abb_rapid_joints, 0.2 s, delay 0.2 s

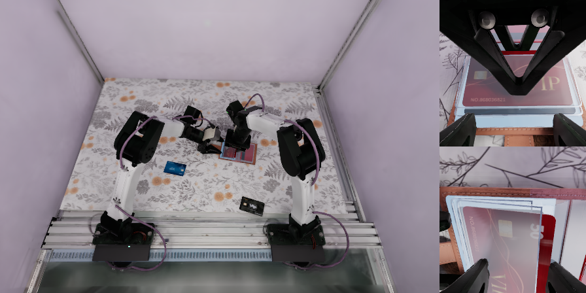R joints 29 121 85 -48 -9 39, 351 -87 20, 1 18 -98, -19 -96 -18, 41. L joints -26 135 82 -10 59 59, 365 -33 15, -16 -87 -46, -98 18 0, 58. Camera -110 4 850, 49 -4 -87, 0 -100 4
T_ROB_R: MoveAbsJ [28.8,121.0,84.8,-48.2,-9.1,39.3], vmax, fine, tool0;
T_ROB_R: g_MoveTo 41.4;
T_ROB_L: MoveAbsJ [-26.3,134.7,81.9,-9.9,58.7,59.2], vmax, fine, tool0;
T_ROB_L: g_MoveTo 58.2;

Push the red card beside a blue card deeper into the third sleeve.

T_ROB_R: MoveAbsJ [27.4,117.4,84.1,-50.5,-9.7,37.8], vmax, fine, tool0;
T_ROB_R: g_MoveTo 41.9;
T_ROB_L: MoveAbsJ [-26.4,134.7,82.1,-11.2,57.9,59.2], vmax, fine, tool0;
T_ROB_L: g_MoveTo 57.9;
